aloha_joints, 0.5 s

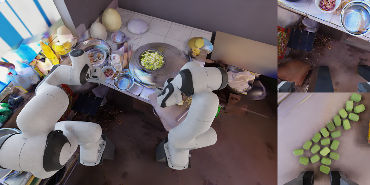R joints 6 21 2 -155 -12 177 91, 379 -238 25, 1 0 -100, -46 -89 -1, 21. L joints -1 -39 0 -158 0 119 46, 329 304 321, 0 1 -100, -3 -100 -1, 78. Camera -176 -14 1142, 48 0 -88, 4 -100 2
[-0.018, -0.679, -0.003, -2.760, 0.004, 2.081, 0.798, 1.00, 0.113, 0.375, 0.027, -2.708, -0.202, 3.091, 1.596, 0.27]

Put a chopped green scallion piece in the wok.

[-0.018, -0.679, -0.003, -2.760, 0.004, 2.081, 0.798, 1.00, 0.075, 0.367, 0.047, -2.697, -0.200, 3.058, 1.575, 0.28]
